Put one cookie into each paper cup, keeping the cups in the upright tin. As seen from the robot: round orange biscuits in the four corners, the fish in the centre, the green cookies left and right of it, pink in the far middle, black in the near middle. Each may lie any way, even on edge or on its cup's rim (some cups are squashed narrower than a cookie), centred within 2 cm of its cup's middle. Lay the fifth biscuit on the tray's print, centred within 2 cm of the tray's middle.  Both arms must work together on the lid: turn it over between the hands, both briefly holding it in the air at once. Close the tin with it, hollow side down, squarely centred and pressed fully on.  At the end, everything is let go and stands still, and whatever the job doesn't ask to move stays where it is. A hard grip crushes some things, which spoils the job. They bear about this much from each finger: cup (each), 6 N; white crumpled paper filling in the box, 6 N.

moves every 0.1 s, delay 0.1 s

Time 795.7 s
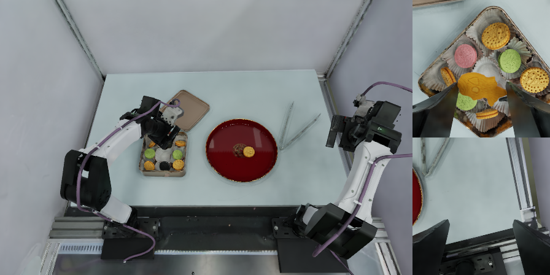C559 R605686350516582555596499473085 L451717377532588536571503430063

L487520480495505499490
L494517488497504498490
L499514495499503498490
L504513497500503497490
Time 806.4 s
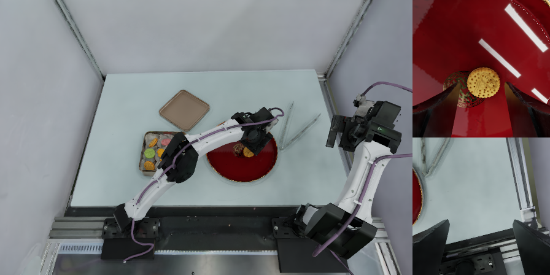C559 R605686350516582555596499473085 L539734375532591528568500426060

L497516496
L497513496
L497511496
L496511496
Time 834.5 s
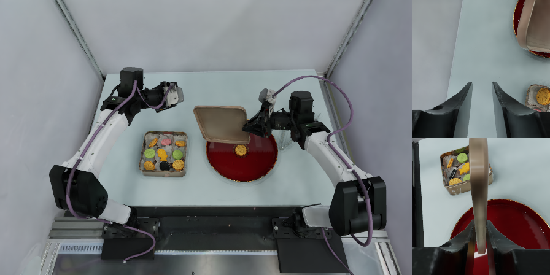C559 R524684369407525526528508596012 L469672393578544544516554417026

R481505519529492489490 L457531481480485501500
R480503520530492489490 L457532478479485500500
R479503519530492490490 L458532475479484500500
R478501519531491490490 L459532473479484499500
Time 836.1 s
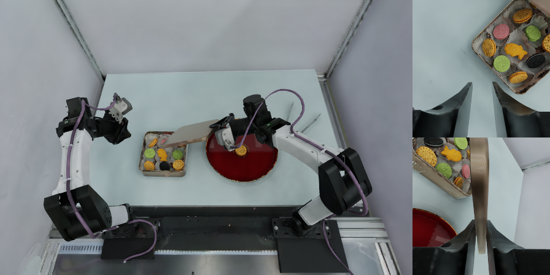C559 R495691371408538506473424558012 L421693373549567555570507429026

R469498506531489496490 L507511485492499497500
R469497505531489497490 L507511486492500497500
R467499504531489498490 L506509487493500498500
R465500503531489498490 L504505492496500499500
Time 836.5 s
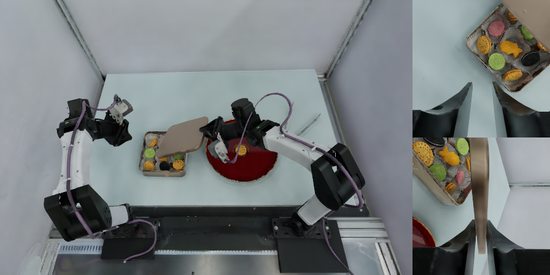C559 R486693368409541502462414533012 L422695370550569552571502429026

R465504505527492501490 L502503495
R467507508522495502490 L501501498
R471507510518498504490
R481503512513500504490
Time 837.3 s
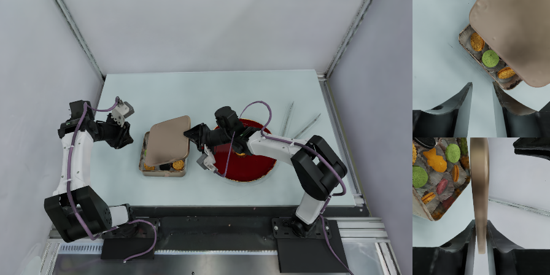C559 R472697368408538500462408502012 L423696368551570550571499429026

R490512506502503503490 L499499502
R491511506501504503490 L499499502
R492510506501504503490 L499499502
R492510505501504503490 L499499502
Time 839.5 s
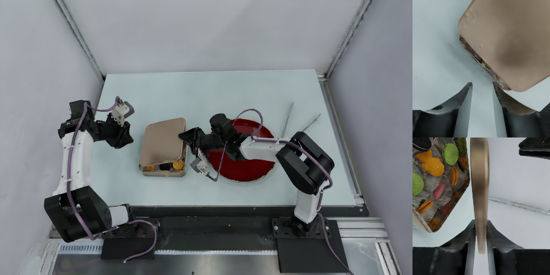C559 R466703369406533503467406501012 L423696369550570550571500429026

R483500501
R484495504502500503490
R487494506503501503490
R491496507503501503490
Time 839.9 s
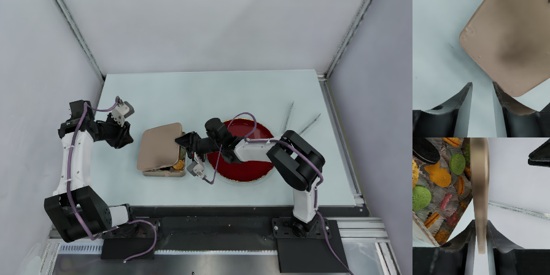C559 R463708367406534501466406502012 L423696369550570550571500429026

R494499506503501503490
R496499506502500503490
R498500505502500503490
R499499503
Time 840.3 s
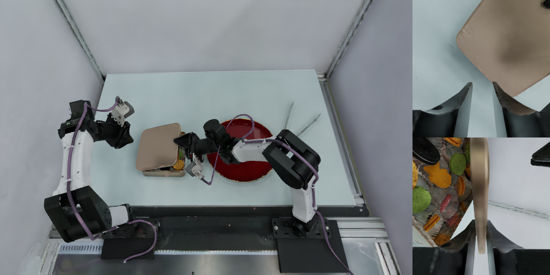C559 R461710368406533502467406501012 L423696369550570550571500429026

R500501502
R502504502
R502507502
R502505502
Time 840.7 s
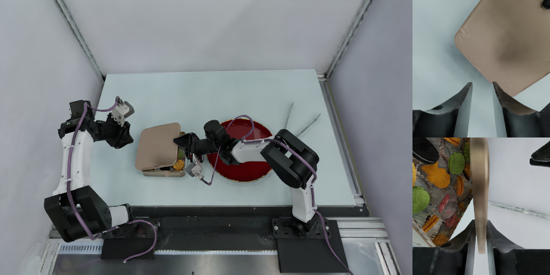C559 R461710368405531502469405500012 L423696369551570550571500429026

R501502502
R501499502
R501498502
R501499501
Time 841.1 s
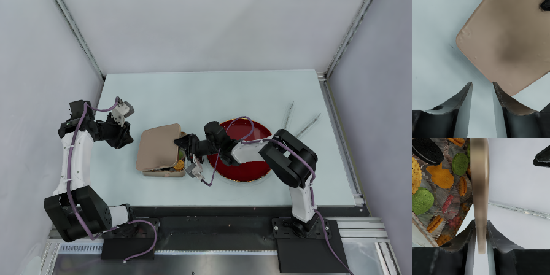C559 R461712368405532502468405500012 L423696369550570550571500429026

hold
hold
hold
hold
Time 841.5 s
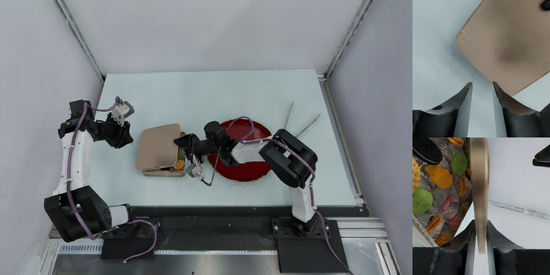C559 R461711368405531502469405500012 L423696369550570550571500429026

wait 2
R503500500
R507501502499501500490
R509504502500501502490
R509505502500501505490
R508508501500500508490
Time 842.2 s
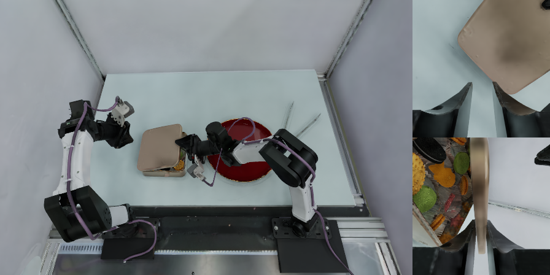C559 R463712368405530503470405500012 L423696369550570550571500429026

R507511501500500510490
R506512501500500511490
R506511501500500511490
R505509501500500509490
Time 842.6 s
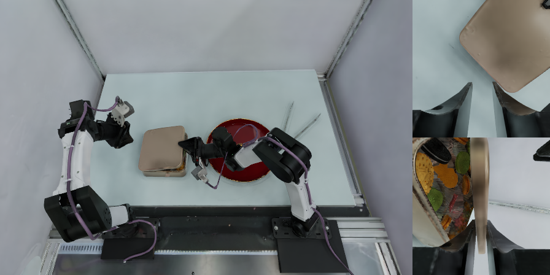C559 R465716368402521503479402500012 L423696369550570550571500429026

R505507501500501508490
R504506501500501506490
R504506501500501506490
R504506501500501506490
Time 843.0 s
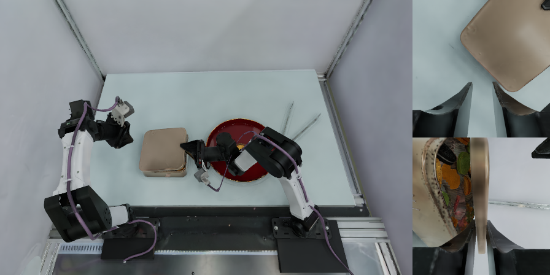C559 R466719368401513503487401500012 L423696369550570550571500429026

R504506501500501506490
R503503502500501504490
R502501502
R502500502
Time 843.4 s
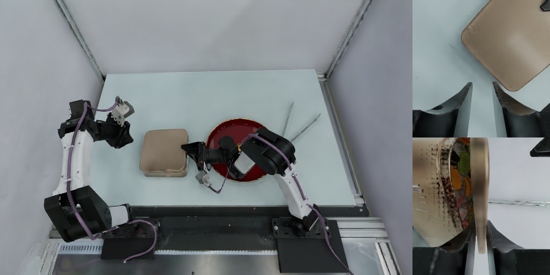C559 R467721368400508503492400499012 L423696369550570550571500429026

R502499502
R501499502
R501499502
R501499502
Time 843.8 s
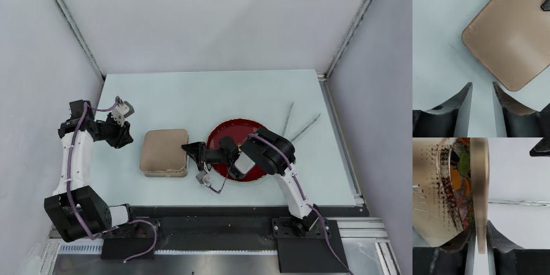C559 R467721368400508503492400500012 L423696369550570550571500429026

R501499502
R501499502
R501499502
hold
R500499501500500500514 L511506501497498502474
R500499501500500500508 L521513503495496504474
R505500501500500500507 L531518504492493507485
R510500500 L532524503489490509500
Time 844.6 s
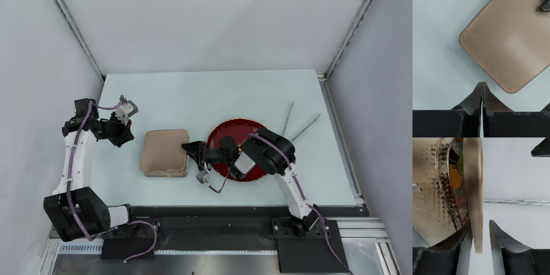C559 R467721368400508503492400500021 L427696370549572548570500429000

R516500499 L528526503487485511500
R519498498 L525527504485482513500
R520493497 L523530505484481513500
R521490497 L523527506484481514500
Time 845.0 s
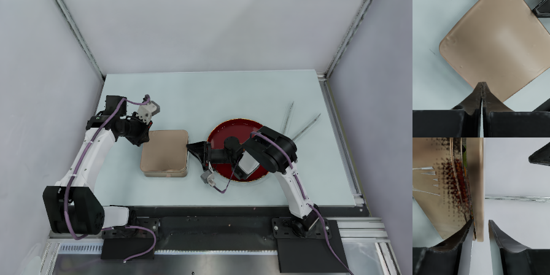C559 R473724369401509505491400501020 L440703369540582540573498432000

R521480496502498502500 L521521509488481513500
R520473496503498503500 L522519509490482512500
R512477495503497502500 L516525504491485509500
R504483495503497502500 L510528502493487507500
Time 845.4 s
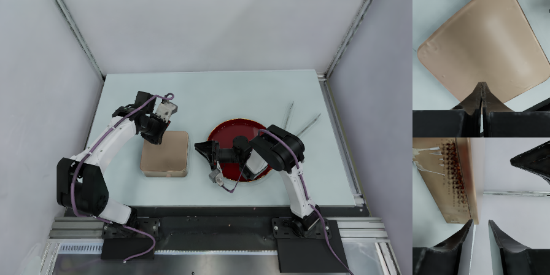C559 R481721369401508506492400502020 L449711371525592531581498441000

R498491495502497501500 L504523501496490505500
R497495495 L501520503500493504500
R498496495 L500519501501496503500
R498497495 L499519499501497503500
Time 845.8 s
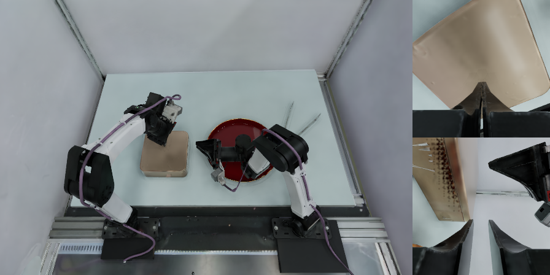C559 R482718369400507505493400500020 L451716372520594529585498448000

R498497496 L498521496499498503500
R498497497 L498520496
R499498499 L499519496
L498517496
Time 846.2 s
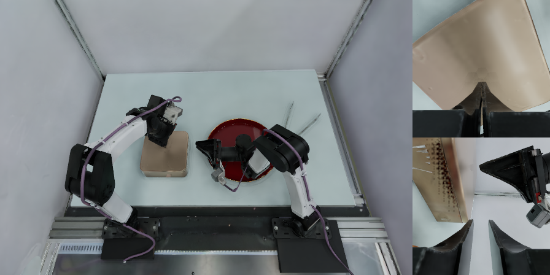C559 R481717369400506504494400499020 L451720373519594529586498449000

R500503500 L498516495
R500504500 L498516494
R500503500 L497517492
L497515492
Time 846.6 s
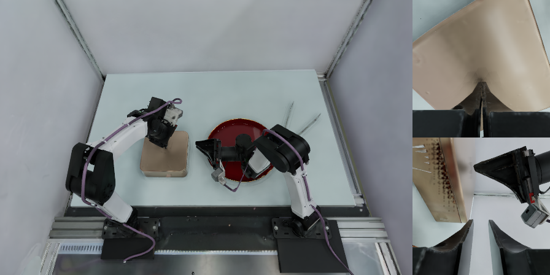C559 R481717368400507504493400499020 L451722373519594529586498449000

L497512494
L498509495
L498508495
L498509494
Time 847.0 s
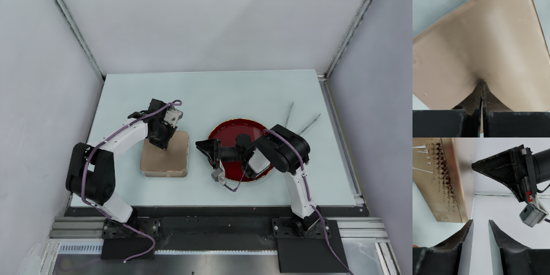C559 R481718368400507504493400499020 L451724372519594529586498449000

L498509494
L498508494
L498508494
L498508494
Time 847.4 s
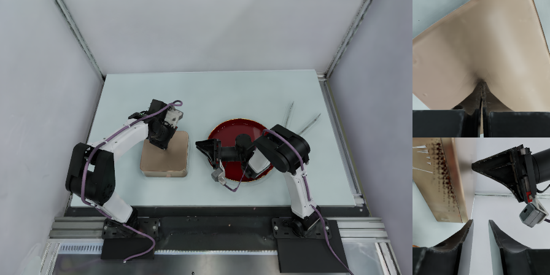C559 R481718368400507504493400499020 L451724372518594530586500450000

L498508494
R505491509499503500530 L498494494499500501500
R509482518499506501530 L498481494500500500500
R514474526499508501521 L493468492503501498540
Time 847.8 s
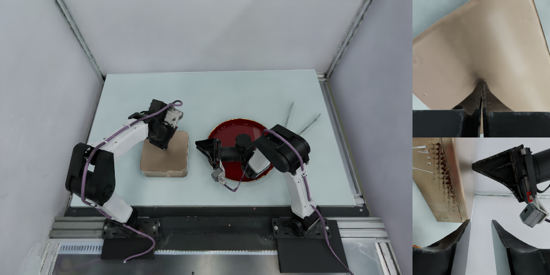C559 R481717369400507504493400500038 L451724372518594530586500450000

R518468531500510502500 L488457491507502496540
R520470533498512502500 L481450491512504494540
R519471533498512502500 L476452490514506492512
R519471532497512502500 L471462485513507492508
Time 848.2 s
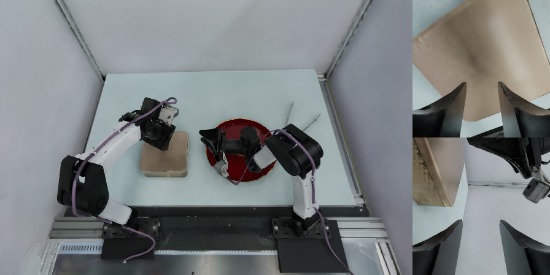C559 R486708375401505511495400499050 L448713371521590538586501450045

R521470532497512502500 L470475479511509492500
R523468532497513502500 L471481476508510493500
R524468531497513503500 L473480477508510493500
R517478524497510502500 L485486483505510495500
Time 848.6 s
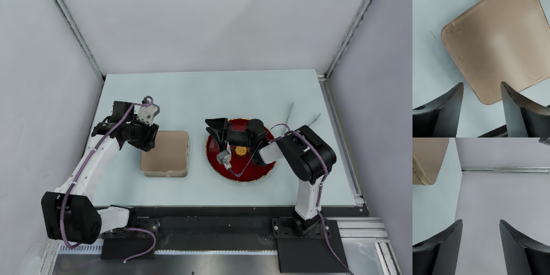C559 R492699382402503520496400499050 L436703368528582550586502449049

R510488517497507501500 L496494487502509497500
R505497512497505501500 L505502490499509498500
R503499510498504501500 L508504491497507498500
R503496509499503501500 L506504492497506498500
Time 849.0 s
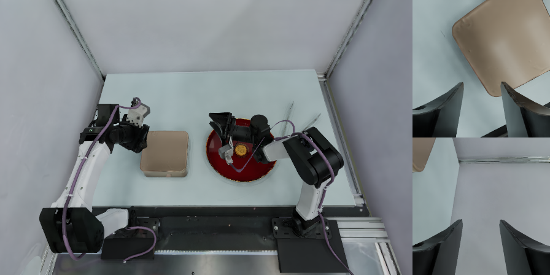C559 R495696385403503525497400501050 L432699366532579553584502446049

R502496509499503501500 L505504492498505498500
R502496508 L504503494498504499500
R502497507 L502503496
R502500504
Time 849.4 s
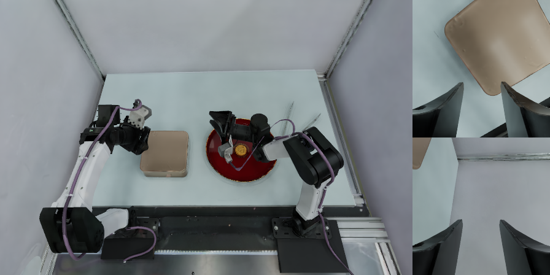C559 R495695386404502526498400502050 L433700364535579550582500443049

R501501502
hold
hold
hold
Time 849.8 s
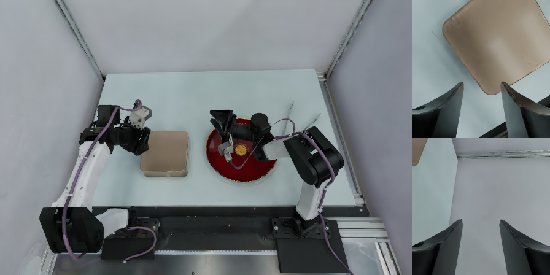C559 R496695387404502528498400502050 L434701364536579549581500442049

hold
hold
hold
hold
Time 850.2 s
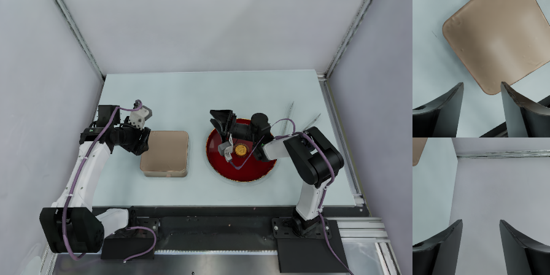C559 R496695387404502528498400502050 L434701364536579549581500442049

hold
hold
hold
hold
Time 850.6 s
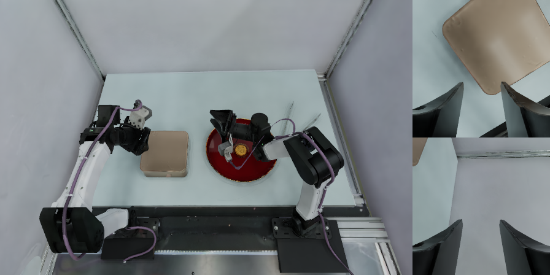C559 R496695387404502528498400502050 L434701364536579549581500442049

hold
hold
hold
hold
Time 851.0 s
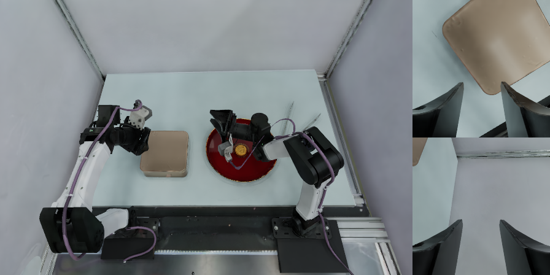C559 R496695387404502528498400502050 L434701364536579549581500442049

done
